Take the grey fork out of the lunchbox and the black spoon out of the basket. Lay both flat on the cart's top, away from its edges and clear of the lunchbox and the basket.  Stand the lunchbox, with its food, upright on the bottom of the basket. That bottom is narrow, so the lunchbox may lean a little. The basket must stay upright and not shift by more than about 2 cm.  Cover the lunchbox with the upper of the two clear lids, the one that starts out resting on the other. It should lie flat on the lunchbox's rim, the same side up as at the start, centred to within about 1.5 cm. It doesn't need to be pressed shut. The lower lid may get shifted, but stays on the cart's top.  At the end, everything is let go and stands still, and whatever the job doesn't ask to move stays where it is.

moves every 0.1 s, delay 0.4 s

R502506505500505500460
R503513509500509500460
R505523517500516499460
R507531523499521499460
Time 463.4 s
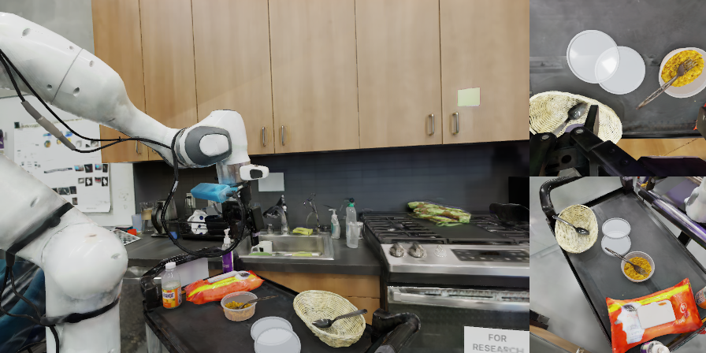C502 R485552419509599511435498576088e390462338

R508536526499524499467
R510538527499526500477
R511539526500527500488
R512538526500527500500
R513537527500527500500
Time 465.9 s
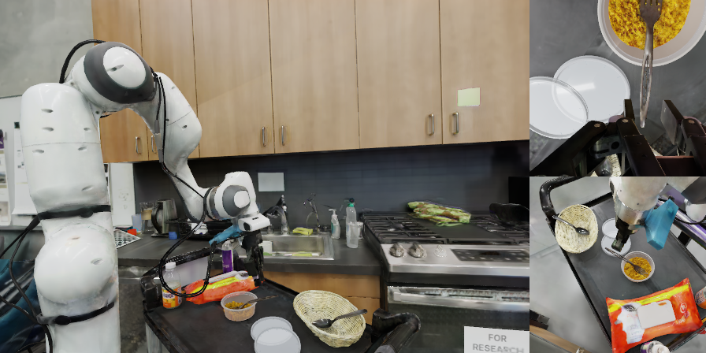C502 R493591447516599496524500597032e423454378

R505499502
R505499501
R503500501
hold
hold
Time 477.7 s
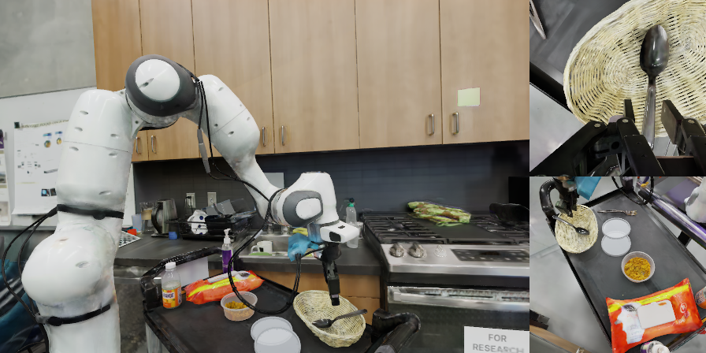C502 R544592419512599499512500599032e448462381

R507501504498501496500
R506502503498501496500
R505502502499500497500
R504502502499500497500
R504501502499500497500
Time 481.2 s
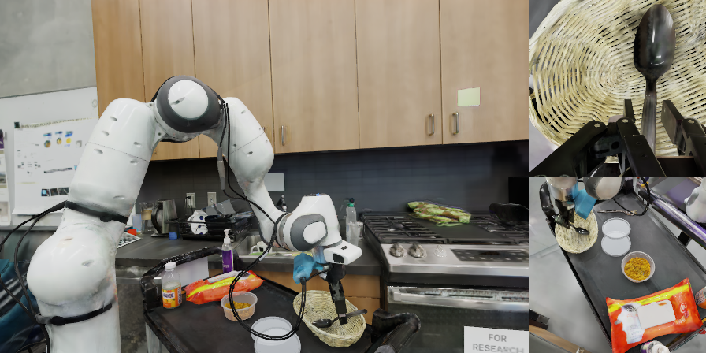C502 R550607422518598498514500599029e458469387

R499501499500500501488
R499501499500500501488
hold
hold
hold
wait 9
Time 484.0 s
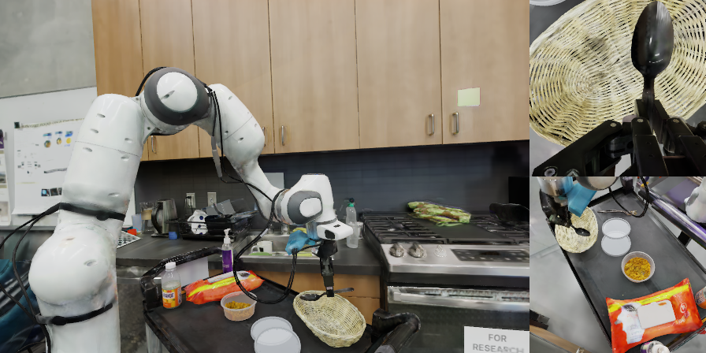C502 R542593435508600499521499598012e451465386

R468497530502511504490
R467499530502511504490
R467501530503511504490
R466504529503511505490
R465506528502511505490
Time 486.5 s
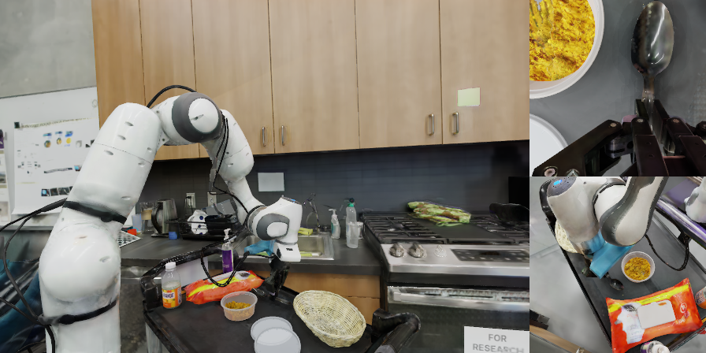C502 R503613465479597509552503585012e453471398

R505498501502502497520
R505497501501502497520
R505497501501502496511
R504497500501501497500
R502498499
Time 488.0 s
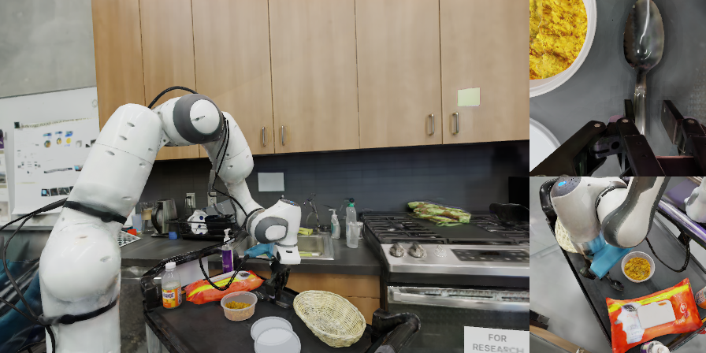C502 R504614466483598511553500585032e453471399

hold
R501487499
R501474498
R491465499496498499500
R479461499492496498500
R467465500488494496500
R460472500486493495500
R470483497489495496500
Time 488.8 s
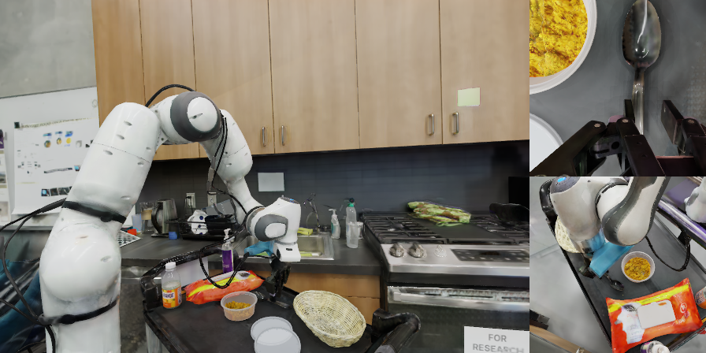C502 R504610466483598512553499585032e450469398

R475487495489495496500
R482489493490495496500
R484490493490496496500
R489491494492497497500
R490492495492497497500
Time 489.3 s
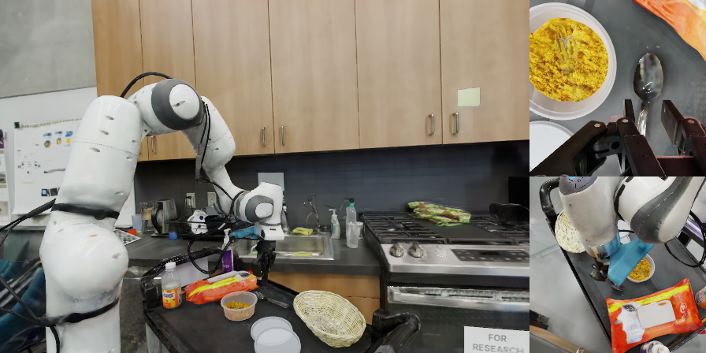C502 R491600469487599500548507588032e441464396

R492492494493497497500
R494493495493497497500
R494493495494497497500
R495493496494497497500
R495494496494497497500
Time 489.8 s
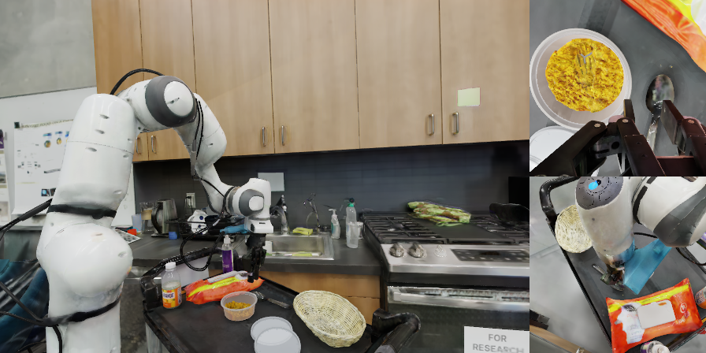C502 R485597469489599492545512589032e438462395

R495494496494497498500
R497495496495498498500
R501495497496498498500
R503496497497499498500
R504497496497499498500
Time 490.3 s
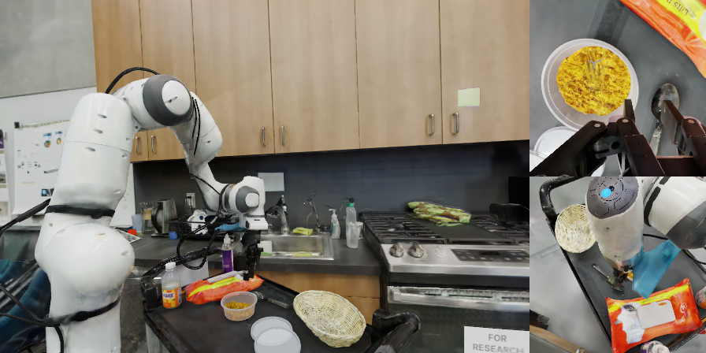C502 R481596469491599488542515589032e436462395

R504498496497499498500
R504498496497499498500
R503498498497499498500
R502498499
R502498501
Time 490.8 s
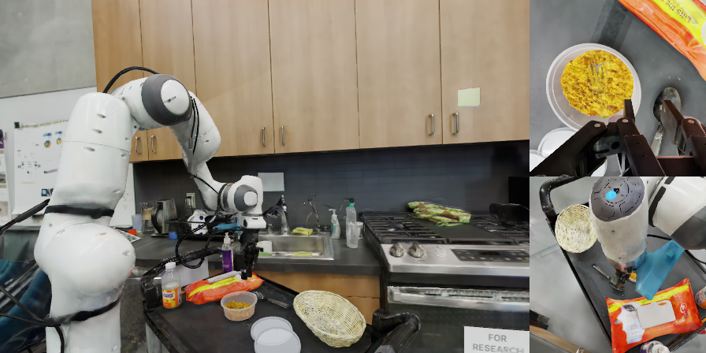C502 R481595469491599486542516589032e435461395

R502499502
R503500501
R502501501
hold
hold
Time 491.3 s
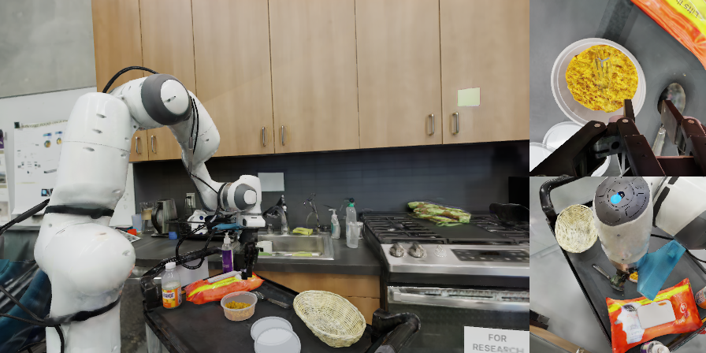C502 R481595468493598484542517589032e435461395

hold
hold
hold
hold
hold
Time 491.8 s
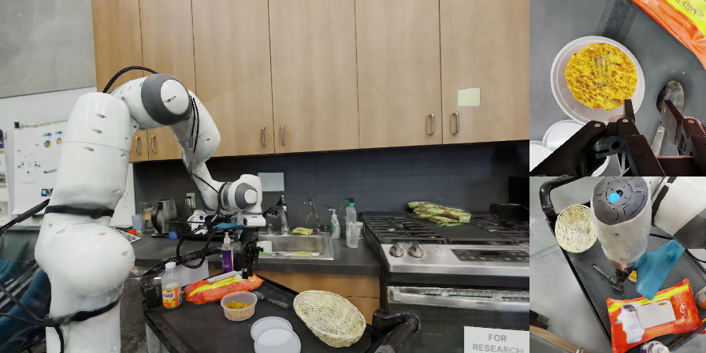C502 R481595468493598484542518589032e435461395

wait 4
R500511499
R499521498
R499523498
R499526498
R499524498
R500521498
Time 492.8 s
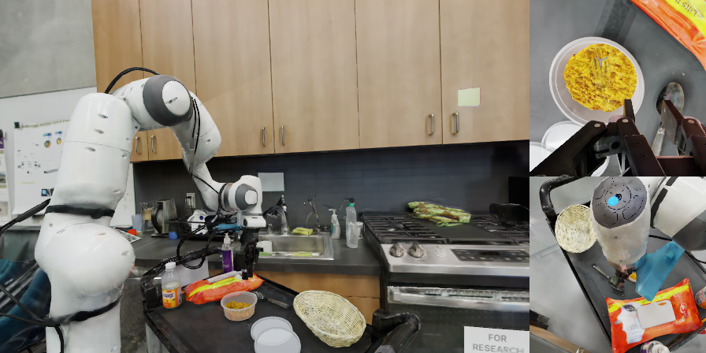C502 R481596468493598483541519589032e436462396

R500517498
R500514497
R500512497
R500512496
R500512496
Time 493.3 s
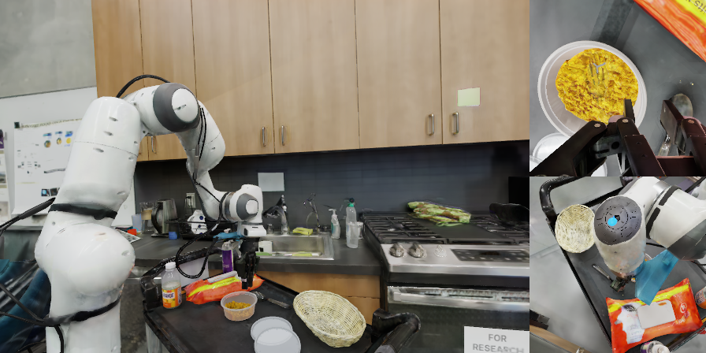C502 R481604467492598482541520589032e439465399

R500512495
R500509496
R500506496
R501504497
R501502497
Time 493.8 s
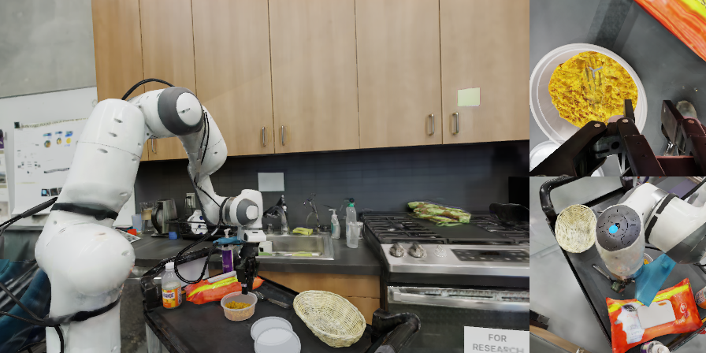C502 R480608467492598482541520589032e440466401

R501502497
R501502497502501499468
R500501496502500499468
R499500497501500499471
R499498498501500500482
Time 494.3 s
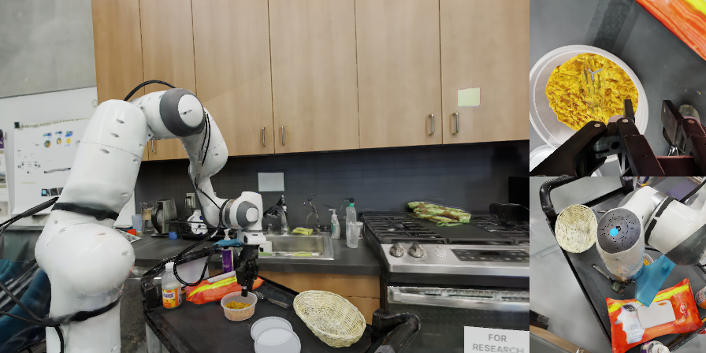C502 R480609467492598483541519589032e441466402

R499497499500500500491
R499497499500500500491
R499497500500500500491
R499497500
R499498500
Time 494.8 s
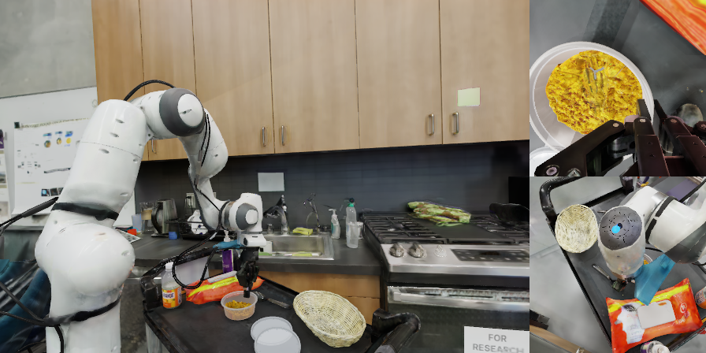C502 R481610466493598484542518589008e441466401

hold
hold
hold
hold
hold
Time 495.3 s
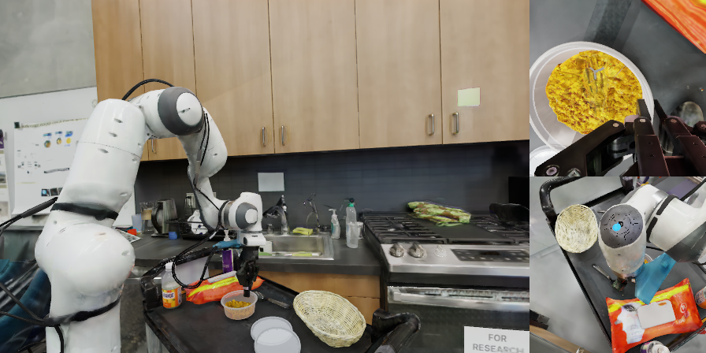C502 R481610466493598484542517589008e440466401

hold
R501488499
R503476498
R512468493500495500491
R520463488500491501491
R529466482500487501491
R535470478500485501491
R538475477499484501491
R539478476499483501491
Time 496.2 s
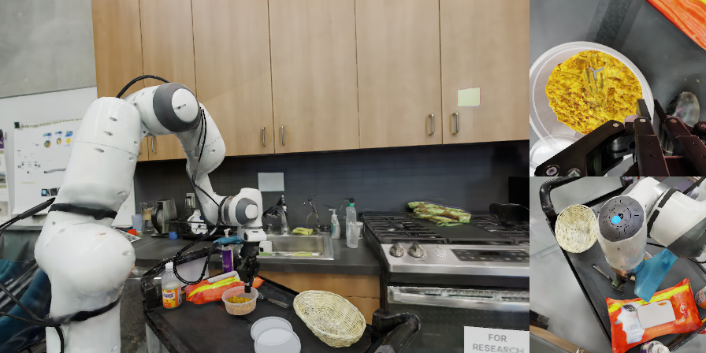C502 R483603465494599484539517590008e439464398

R540479477498483501491
R541479478498482501491
R543481479498482500491
R545484479498482500491
R546489479498482500491
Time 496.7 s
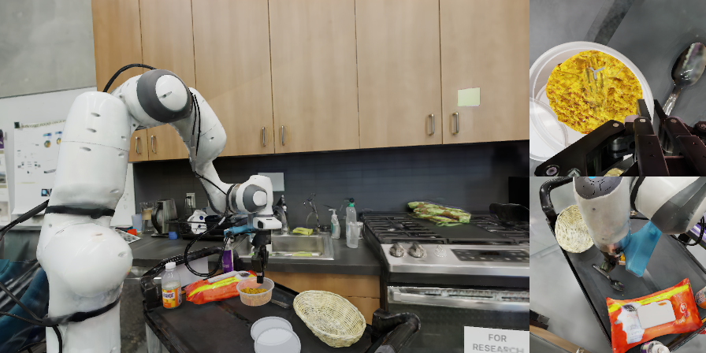C502 R495594457497599485523516596008e437460391

R547494479498482500491
R548498479498483501491
R549502480498483501491
R538505488498487501491
R536507490498488500491
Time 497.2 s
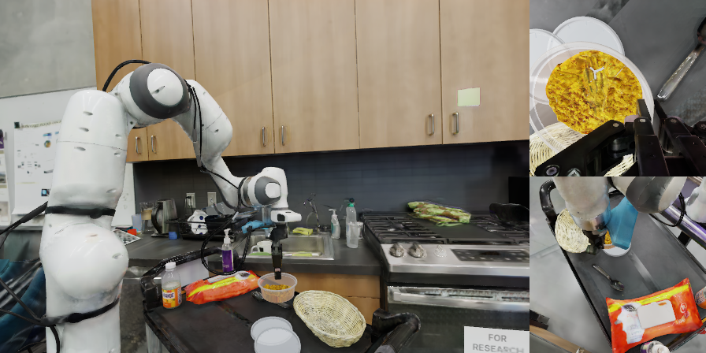C502 R510588449500599484503516599008e438460388

R534508493498488500491
R534508494498488500491
R531507496499490500491
R529507496499492499491
R527507497499492499491
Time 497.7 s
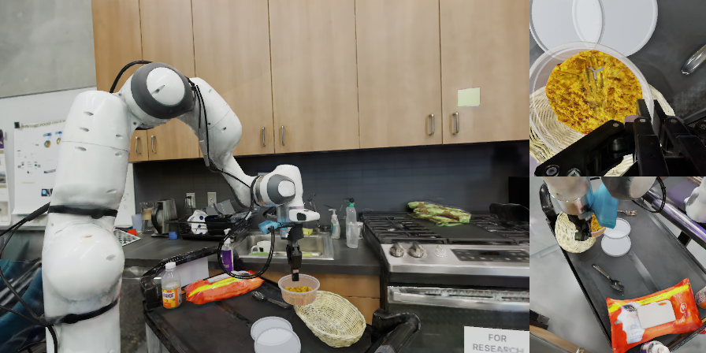C502 R521587442502599484488516598008e442461388

R525507498499493499491
R524506498500493499491
R523506498500494499491
R523506498500494499491
R522506498499494499491
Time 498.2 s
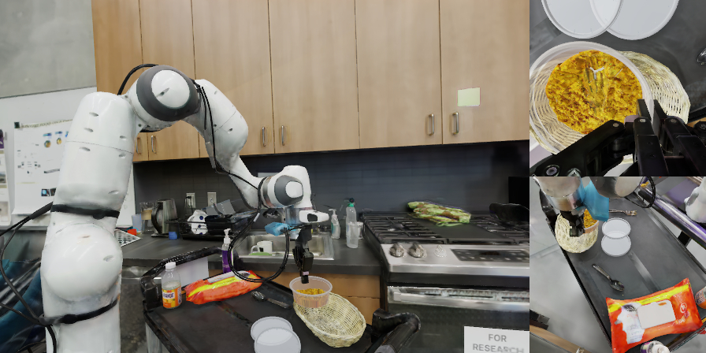C502 R528588439503599483481517597008e444462388

R521506499499494499491
R518506501499495499491
R516506501499496499491
R515506502500497499491
R514506502
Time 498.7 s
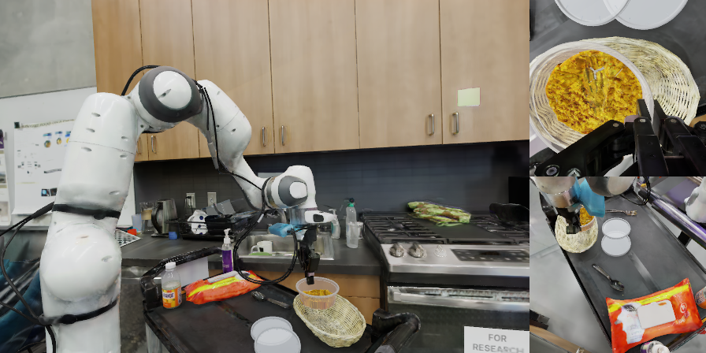C502 R531588438504599484476517596008e445463388

R514506501
R513506501
R511505501
R508504502
R504502503
R501500503
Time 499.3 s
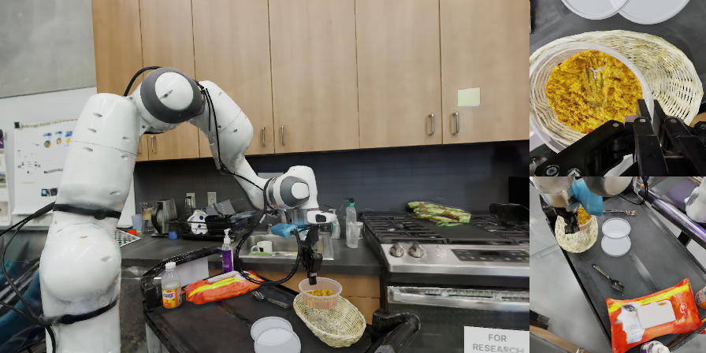C502 R533589438504599484475517595008e447463389

R499499502
R498498500
R498499499
R498499498
R498499498
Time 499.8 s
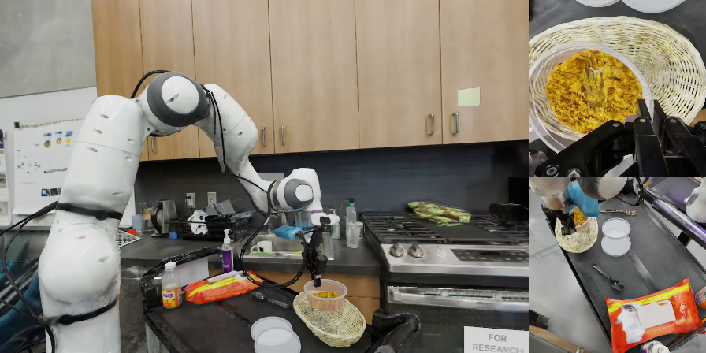C502 R536590438505599484473517595008e449465390

R498499498
R498499498
R498499499
R498499499
R496508498499499500491
R495517497
R495524498500498500491
R496527499
R498527500
R499522500
R501518500
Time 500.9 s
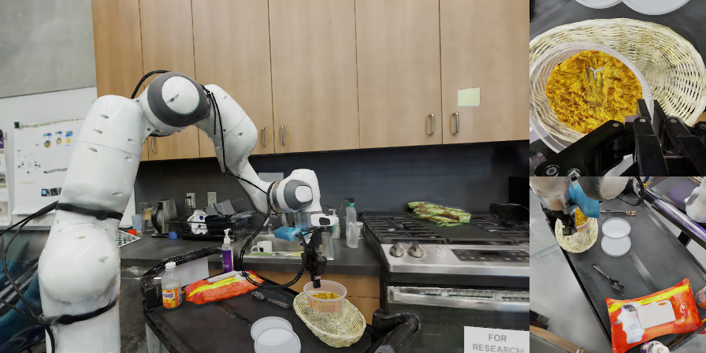C502 R535592438505598483472518594008e449465390

R502515500
R502514500
R502511500
R502512500
R502512500
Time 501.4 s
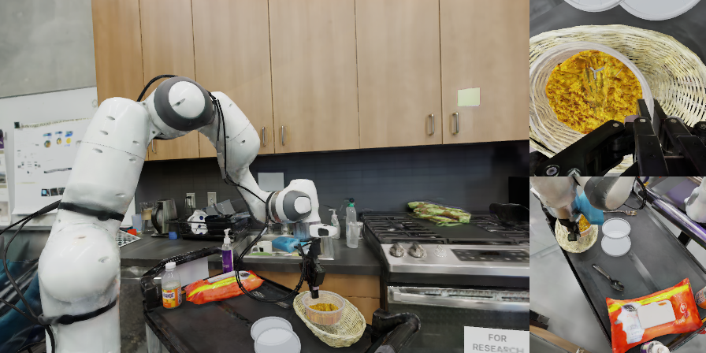C502 R533599437505599483471517594008e451467392

R502512500
R502510500
R502508500
R502506500
R502505499
